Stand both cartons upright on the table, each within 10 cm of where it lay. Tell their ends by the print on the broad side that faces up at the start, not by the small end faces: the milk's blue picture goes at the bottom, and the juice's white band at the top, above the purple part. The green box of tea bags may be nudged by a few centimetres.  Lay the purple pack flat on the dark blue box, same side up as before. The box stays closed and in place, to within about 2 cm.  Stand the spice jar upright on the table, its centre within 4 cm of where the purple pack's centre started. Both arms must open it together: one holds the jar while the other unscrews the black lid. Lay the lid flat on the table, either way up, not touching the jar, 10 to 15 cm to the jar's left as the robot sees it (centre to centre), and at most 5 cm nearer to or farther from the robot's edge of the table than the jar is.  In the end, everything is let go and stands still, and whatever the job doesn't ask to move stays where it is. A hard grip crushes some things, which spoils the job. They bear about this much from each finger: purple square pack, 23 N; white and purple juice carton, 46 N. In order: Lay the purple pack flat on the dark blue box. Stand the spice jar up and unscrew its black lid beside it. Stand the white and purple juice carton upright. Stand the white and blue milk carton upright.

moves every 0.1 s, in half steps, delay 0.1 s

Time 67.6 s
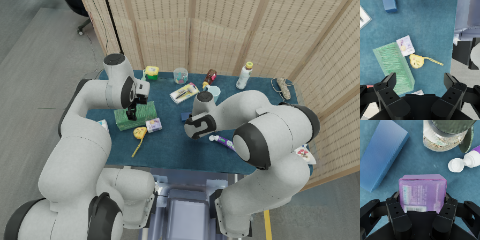C563 R528759368500600500566500425064e561613296 L451700363503600501493501400085e443615244

hold
R500486510500510500500
R499474520500518500500
R496466538500526498500
R494470548498530498500
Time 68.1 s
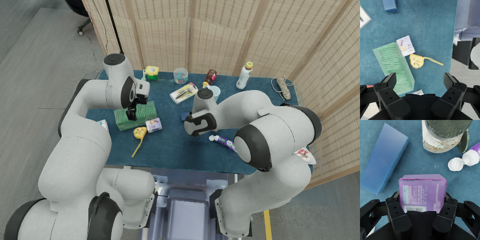C563 R528756371500600500558500419064e561612296 L451700363503600501493501400085e443615244

R495484562498532500500
R495496570500536500500
R496504544500520500500
R496508542500518498500
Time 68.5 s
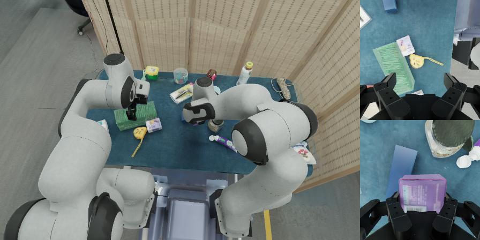C563 R527752383499600500537500407064e560614300 L451700363503600501493501400085e443615244

R494508552500530498500
R496508546500520498500
R498522536500516498500
R497526526500520500500
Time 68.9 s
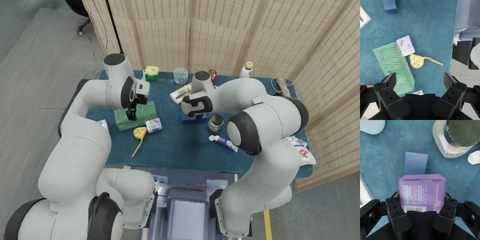C563 R526753391500600499522499402064e559618307 L451700363503600501493501400085e443615244

R497522528500514500500
R499526520500506500500
R500524508502504498500
R500526506502504498500
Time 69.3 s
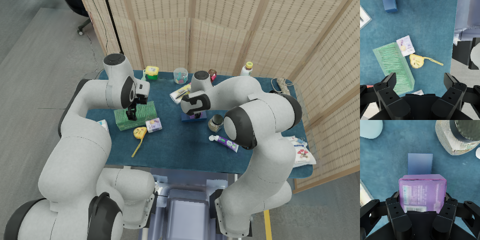C563 R526758395500600499513499401064e558621312 L451700363503600501493501400085e443615244

R500524506500504498500
R500514508
R500512506
R500516502
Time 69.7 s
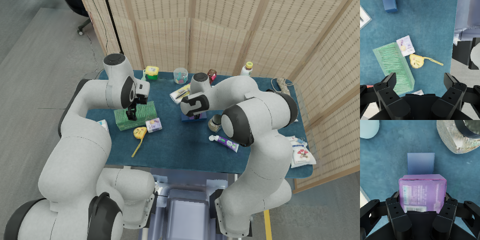C563 R525762396500600499511499401064e557623314 L451700363503600501493501400085e443615244

R500518502
R500518504
R502512504
R502506504
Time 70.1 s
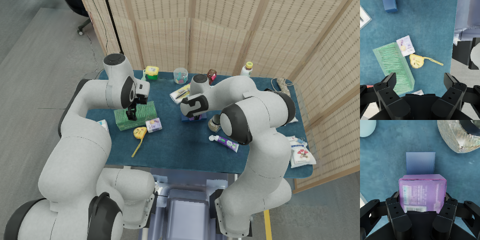C563 R525764396500600499511499401064e557624316 L451700363503600501493501400085e443615244

R502504504
R500502502
hold
hold
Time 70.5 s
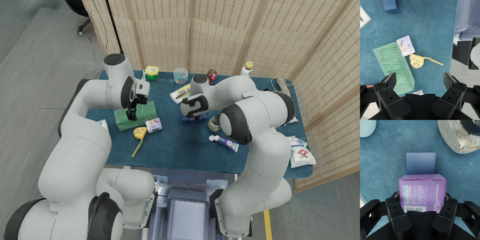C563 R525765396500600499511499401064e556624316 L451700363503600501493501400085e443615244

hold
hold
hold
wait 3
R502500500500500500521
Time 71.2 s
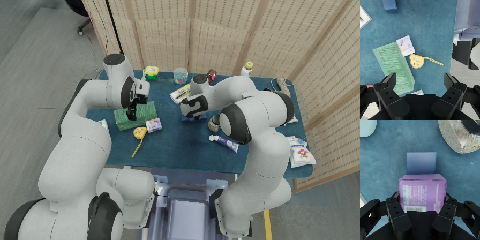C563 R525765396500600499511499401064e556624316 L451700363503600501493501400085e443615244

R500500500500500500521
R500500500500500500517
R500500500500500500508
hold
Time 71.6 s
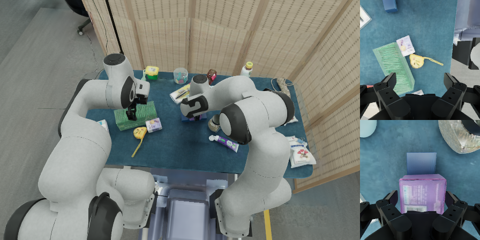C563 R525765396501600499511499401085e556624316 L451700363503600501493501400085e443615244

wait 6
R502476498
R506450498
R518420491500504500500
R525410483500506502500
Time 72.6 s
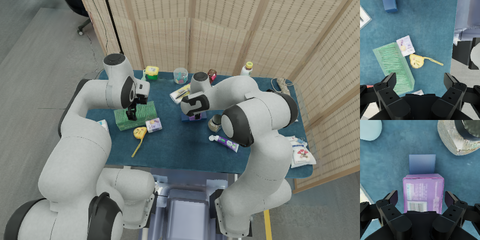C563 R526758397501600500510500401085e558621312 L451700363503600501493501400085e443615244

R541416474500508502500
R551422470498510502500
R559448469498510500500
R561470469498508500500
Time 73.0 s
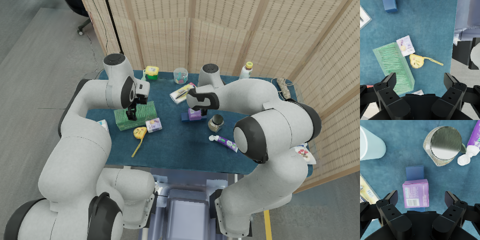C563 R536741392500600500503500400085e563613298 L451700363503600501493501400085e443615244

R551488472500506500500
R549494474500506502500
R545496476500506502500
R543502478500504502500
